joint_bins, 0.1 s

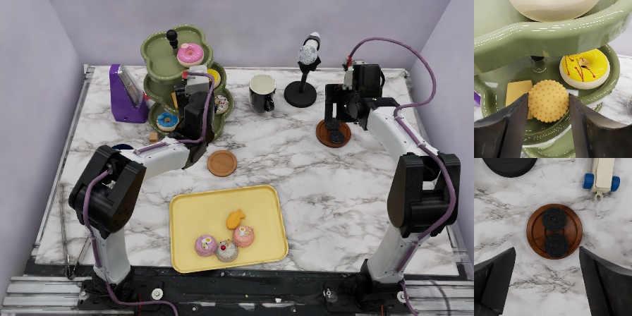R joints 3 103 80 -21 1 0, 477 -276 131, 71 4 -71, 5 -100 0, 74. L joints -30 107 65 34 -43 -5, 501 140 182, 97 21 -11, 21 -98 -1, 45. Camera -165 16 955, 51 0 -86, 1 -100 0

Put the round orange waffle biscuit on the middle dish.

128 128 128 128 128 128 222 128 130 128 130 128 128 0
